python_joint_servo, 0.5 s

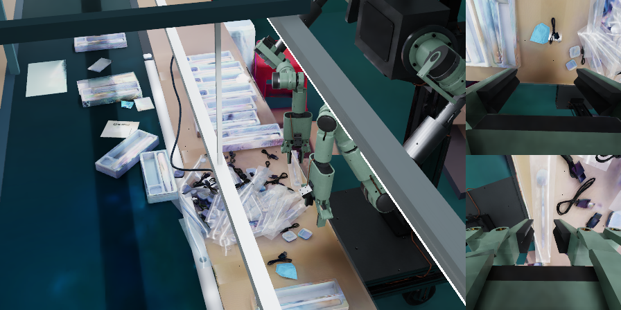R joints 150 -103 -136 -71 43 109 -2, 386 12 62, -1 1 -100, 97 -25 -1, 30. L joints 49 82 -88 -109 -32 143 -38, 501 446 199, 1 -1 -100, 1 -100 1, 75. Torso joints 672. Base. Head -15 54. Camera 1074 1570 1363, -22 -76 -61, -96 28 0
right.servo_j([2.625, -1.805, -2.371, -1.240, 0.748, 1.904, -0.039])
right.gripper.move(0.030)
left.servo_j([0.862, 1.424, -1.538, -1.908, -0.558, 2.490, -0.655])
left.gripper.move(0.075)
torso.move(0.672)
base.move(0.000, 0.000, 0.000)
head.move(-0.261, 0.940)

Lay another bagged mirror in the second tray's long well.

right.servo_j([2.567, -1.813, -2.405, -1.168, 0.698, 1.811, -0.086])
right.gripper.move(0.033)
head.move(-0.260, 0.938)
